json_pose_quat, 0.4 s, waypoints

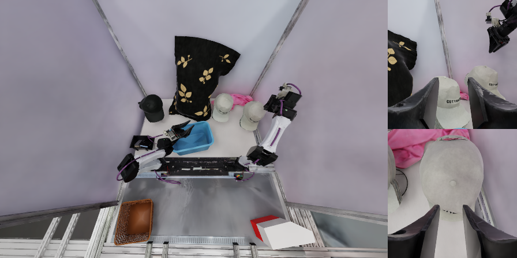R 346 -477 361, 84 -20 -51, -27 -96 -7, 30. L 196 60 373, 38 -66 65, -79 -60 -15, 36. Camera -166 17 955, 49 3 -87, 1 -100 -3
{"right": {"position": [0.346, -0.477, 0.361], "rotation": [0.036, 0.857, -0.136, 0.495], "gripper": 0.030}, "left": {"position": [0.196, 0.060, 0.373], "rotation": [0.374, 0.341, -0.246, 0.827], "gripper": 0.036}}

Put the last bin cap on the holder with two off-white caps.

{"right": {"position": [0.349, -0.481, 0.359], "rotation": [0.039, 0.858, -0.136, 0.493]}}
